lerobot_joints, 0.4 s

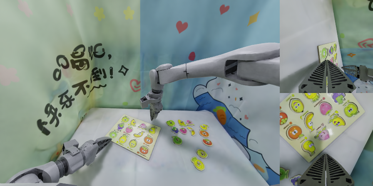R joints 24 -27 -111 -93 20 -40 61, 385 -65 40, 4 2 -100, 93 36 5, 0. L joints 107 -10 -38 -132 -110 67 37, 231 200 43, 76 -44 -49, 38 -31 87, 0. Base. Camera -119 25 584, 84 0 -54, 0 -100 0
{"right_j1.pos": 23.9, "right_j2.pos": -27.1, "right_j3.pos": -111.1, "right_j4.pos": -92.8, "right_j5.pos": 20.0, "right_j6.pos": -40.2, "right_j7.pos": 61.5, "right_grip.pos": 0, "left_j1.pos": 107.1, "left_j2.pos": -10.2, "left_j3.pos": -37.8, "left_j4.pos": -132.4, "left_j5.pos": -110.5, "left_j6.pos": 66.5, "left_j7.pos": 36.6, "left_grip.pos": 0, "forward.pos": 0.0, "left.pos": 0.0, "turn_left.pos": 0.0}

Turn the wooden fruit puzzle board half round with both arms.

{"right_j1.pos": 24.1, "right_j2.pos": -26.1, "right_j3.pos": -113.7, "right_j4.pos": -91.7, "right_j5.pos": 22.3, "right_j6.pos": -39.1, "right_j7.pos": 58.9, "right_grip.pos": 0, "left_j1.pos": 109.8, "left_j2.pos": -5.7, "left_j3.pos": -34.7, "left_j4.pos": -129.8, "left_j5.pos": -112.6, "left_j6.pos": 60.0, "left_j7.pos": 35.4, "left_grip.pos": 0, "forward.pos": -0.2, "left.pos": -0.1, "turn_left.pos": 0.0}
